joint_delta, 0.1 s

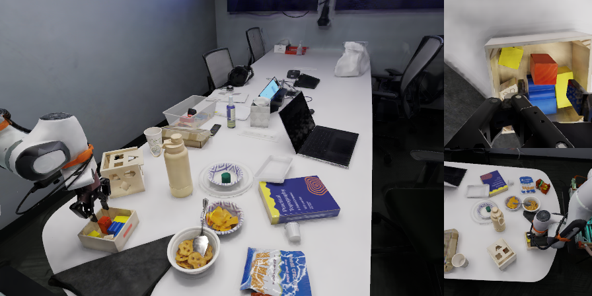R joints 62 27 -23 -146 47 167 77, 362 209 99, 0 0 -100, 99 12 0, 50. Camera 36 -407 677, 76 38 -53, 42 -91 -4

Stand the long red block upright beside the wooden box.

R466535540526528515470499
